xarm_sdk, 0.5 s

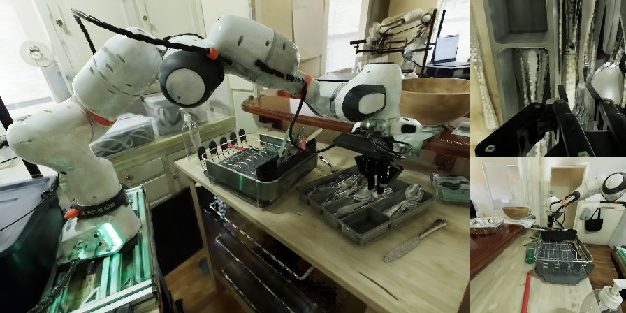R 740 -255 75, 2 -10 -99, 0 99 -10, 22. Camera 178 -643 496, 30 85 -43, 92 -38 -11
arm.set_servo_cartesian([739.9, -255.1, 74.5, -174.0, 1.4, 179.9])
arm.set_gripper_position(219)

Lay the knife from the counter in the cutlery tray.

arm.set_servo_cartesian([742.4, -367.5, 99.7, -185.4, 20.7, 180.9])
arm.set_gripper_position(383)
